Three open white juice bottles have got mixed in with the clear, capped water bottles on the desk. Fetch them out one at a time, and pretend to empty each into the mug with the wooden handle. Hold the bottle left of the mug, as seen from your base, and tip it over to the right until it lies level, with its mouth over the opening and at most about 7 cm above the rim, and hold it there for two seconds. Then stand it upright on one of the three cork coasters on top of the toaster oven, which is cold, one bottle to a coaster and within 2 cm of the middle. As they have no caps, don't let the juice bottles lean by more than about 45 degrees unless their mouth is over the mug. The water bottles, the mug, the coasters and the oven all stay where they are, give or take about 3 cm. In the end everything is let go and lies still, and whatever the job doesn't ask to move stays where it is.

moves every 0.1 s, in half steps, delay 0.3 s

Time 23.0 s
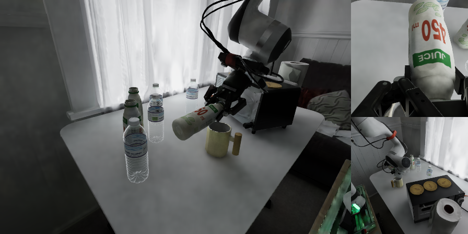C526 R526557375442568456432488572056e596422332

R517478485543482478490
R517480487541480478490
R517482487541478480490
R517484491541478480490
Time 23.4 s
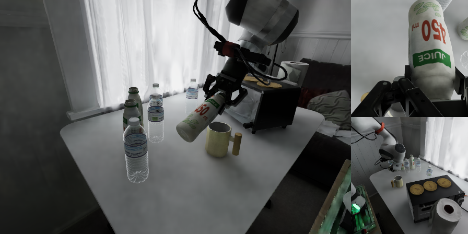C526 R527552376455584470424481562056e603418321

R519486491541476482490
R519486491541474482490
R516476499541472484490
R514468509539472484490
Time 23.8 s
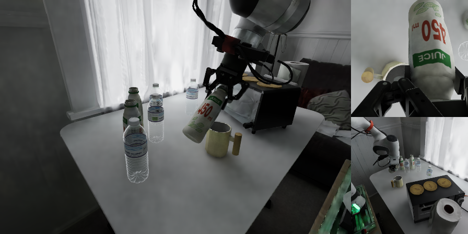C526 R529549378468594487415478548056e608416313

R508446537539470486490
R505430560539470488490
R511422589535472488490
R518420609533472486490
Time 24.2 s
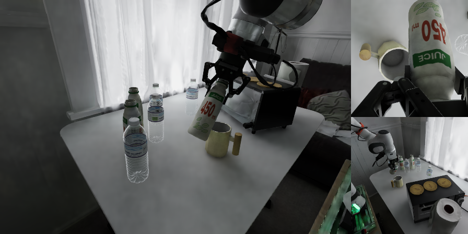C526 R529543380476597505408476530056e612416306

R524434608525478485490
R526450598517480485490
R529462586513480485490
R523480557505482486490
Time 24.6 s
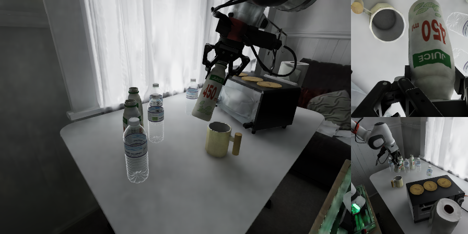C526 R531530395479595523404475514056e613416302

R525484558503484486490
R528486564503484486490
R534480578503484486490
R528490564501486488490
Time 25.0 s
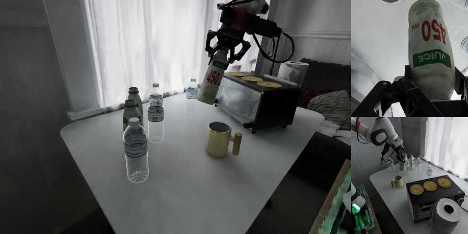C526 R534522406481593531403478507056e613416301

R530492568499486486490
R532492572501486486490
R535486580501484486490
R530494566499486488490
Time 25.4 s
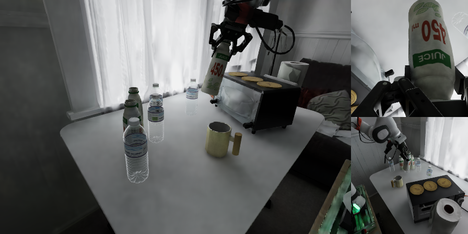C526 R538517416483592535402481503056e612416303

R532494568499488486490
R534492572499488486490
R539488580501486486490
R532496566497488488490
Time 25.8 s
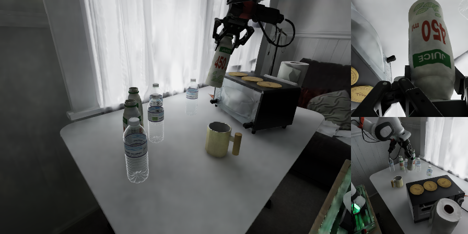C526 R543512425484591539401484499056e612416305

R536498570497488488490
R538498572497488486490
R543492583499488486490
R536500568497488488490
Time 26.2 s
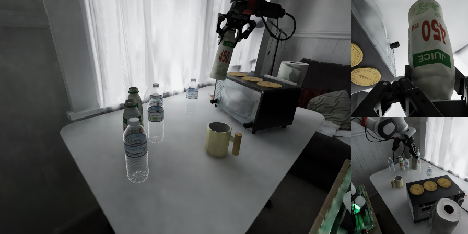C526 R548507435486590542401486496056e611416308

R538502570497488488490
R540502572497488488490
R545500583497488488490
R536506568497490490490
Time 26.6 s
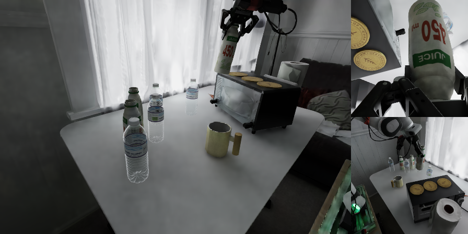C526 R553502444487588545401489493056e610416312

R540508570495490490490
R542512573495488490490
R547510583497488490490
R536514568494490492490
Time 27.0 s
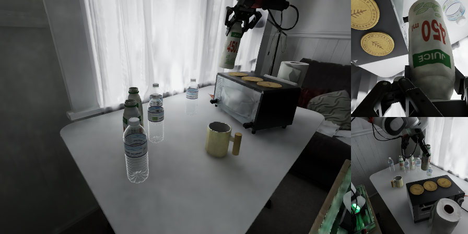C526 R559499454489587548401492491056e609417317

R538520570494490494490
R538524574494488494490
R547524583494488494490
R536524570494488494490
